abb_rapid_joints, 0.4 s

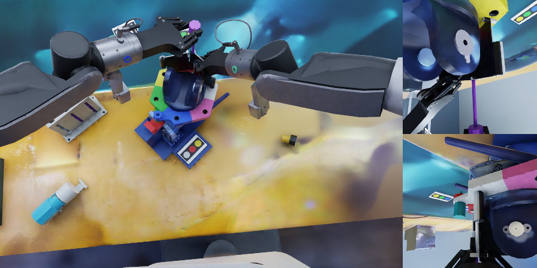R joints 95 39 -117 -99 -71 -17 15, 508 -3 172, 49 54 -68, -65 75 13, 3. L joints -100 45 117 -95 90 -6 11, 528 5 275, 46 -78 -43, 86 51 0, 23. Camera 151 -13 854, 25 3 -97, -9 -99 -6
T_ROB_R: MoveAbsJ [94.7,38.9,-117.2,-99.5,-71.3,-17.0,15.0], vmax, fine, tool0;
T_ROB_R: g_MoveTo 2.8;
T_ROB_L: MoveAbsJ [-100.1,44.8,117.0,-94.9,90.0,-5.5,11.0], vmax, fine, tool0;
T_ROB_L: g_MoveTo 22.7;

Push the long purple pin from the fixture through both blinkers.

T_ROB_R: MoveAbsJ [94.7,38.9,-117.2,-99.3,-71.3,-17.0,15.0], vmax, fine, tool0;
T_ROB_R: g_MoveTo 16.0;
T_ROB_L: MoveAbsJ [-100.1,44.8,117.1,-94.9,90.0,-5.5,11.0], vmax, fine, tool0;
T_ROB_L: g_MoveTo 0.0;
